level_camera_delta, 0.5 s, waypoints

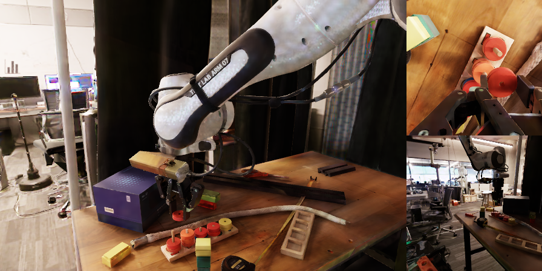R -70 359 609, -3 100 0, -83 -3 55, 36. Camera 461, -1 25 97, 100 3 0

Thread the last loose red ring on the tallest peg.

R496507502499503496465
